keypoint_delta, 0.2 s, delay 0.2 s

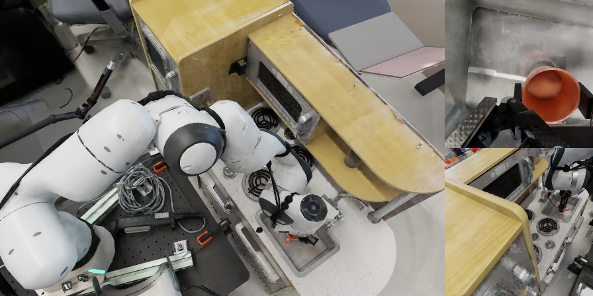R 242 1162 256, 6 100 5, 70 0 -71, 58. Camera 1149, 0 90 44, 100 0 0

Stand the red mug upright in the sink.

R502518498531499475475499530
